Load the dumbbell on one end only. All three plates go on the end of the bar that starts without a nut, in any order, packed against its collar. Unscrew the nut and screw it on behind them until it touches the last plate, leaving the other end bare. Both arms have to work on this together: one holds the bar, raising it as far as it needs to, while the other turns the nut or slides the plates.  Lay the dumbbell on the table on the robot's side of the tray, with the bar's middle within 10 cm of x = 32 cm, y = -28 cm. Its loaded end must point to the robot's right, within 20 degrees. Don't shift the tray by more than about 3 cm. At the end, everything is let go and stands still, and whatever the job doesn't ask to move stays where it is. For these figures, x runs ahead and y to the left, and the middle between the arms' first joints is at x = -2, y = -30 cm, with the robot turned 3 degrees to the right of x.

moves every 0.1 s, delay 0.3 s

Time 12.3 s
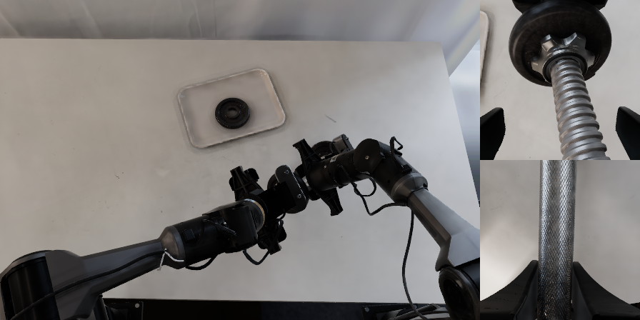C566 R527701327448585509548538421025 L511688312521590538543527414091

R492534490483503502490 L502498500
R494533489484502501490
R497531490486502499490
R501529490488502498490
R504526491489502497490
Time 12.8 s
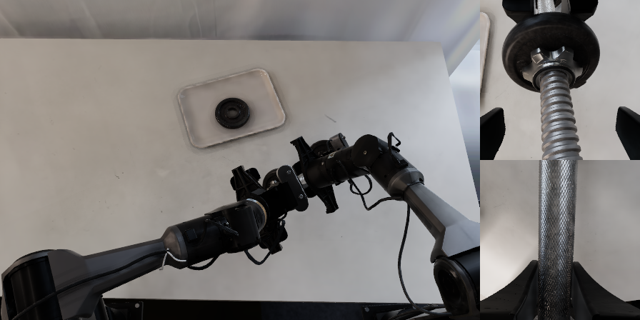C566 R525702329444583507545537419025 L511688312521590539542528414091

R506522492491502497490
R508518493491503497490
R507513493493503498490
R506506494495503499490
R502500495
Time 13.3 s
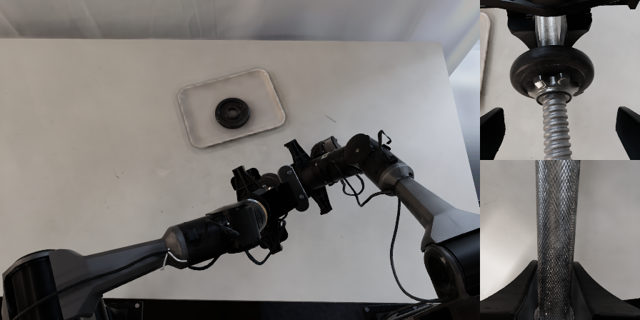C566 R523707328444583501546532417025 L511688312521590539542528414091

R498495498
R495493500502498501490
R495492500503498502490
R495493500502498502490
R495493500502497501490
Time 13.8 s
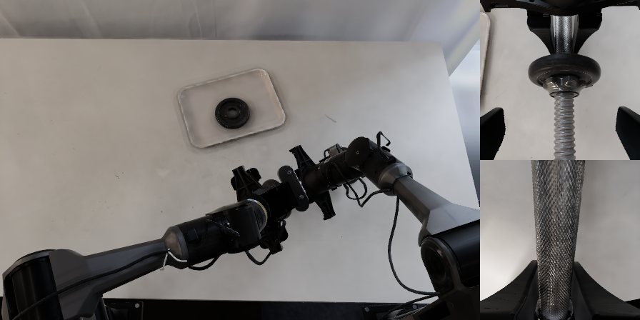C566 R526711326447585498543525413025 L511688312521590539542528414091

R496494500502498501490
R496494501502498501490
R497494501502498501490
R497495501
R498495502
R498496503
R499497504
R499497504
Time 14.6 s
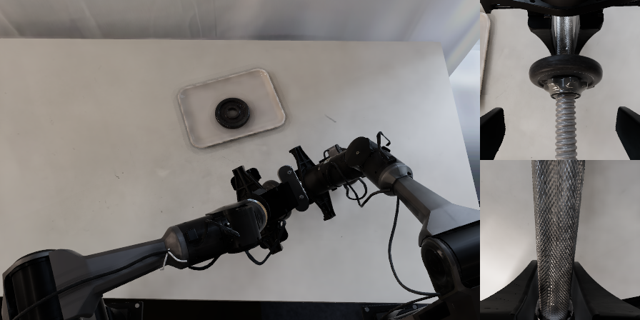C566 R526711325446584497544525413025 L511688312521590539542528414091

R500498504
R500498504
R500498504
R500498503
R500499503
R500499503
R500499502
R501499502
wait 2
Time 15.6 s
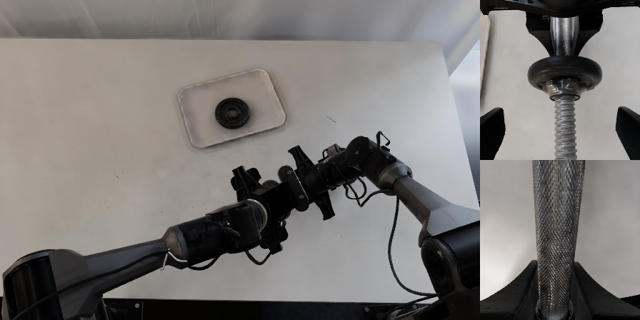C566 R525710326446584497544526414025 L511688312521590539542528414091

hold
hold
hold
L502509500508504503485
L504519501516508506485
L503527501526514510492
